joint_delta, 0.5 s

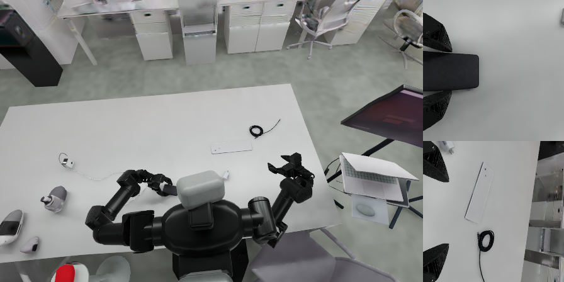R joints 4 -6 -47 -129 31 47 94, 375 -436 230, 74 34 -58, 39 -92 -3, 92. L joints -15 57 -40 -93 -2 -5 -68, 315 221 18, -18 -54 -82, -95 30 0, 62. Camera -107 -37 1415, 48 -3 -88, -9 -100 -2

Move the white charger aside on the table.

L499498500502500499500523
